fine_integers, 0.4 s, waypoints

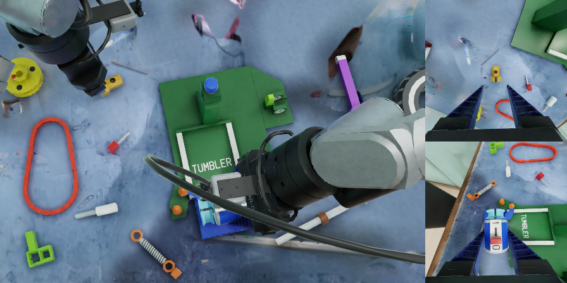R 269 -51 58, -16 53 -83, 98 20 -6, 50. L 490 174 65, 6 -16 -99, -86 -51 3, 55. Camera 155 -2 858, 27 -3 -96, -1 -100 3
26878,-5149,5785,-16700,-20185,-4401,5000,48982,17371,6486,26311,-14955,1929,5550

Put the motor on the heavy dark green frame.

27755,-4966,5759,-16695,-20178,-4417,823,48983,17398,6492,26308,-14958,1932,5488
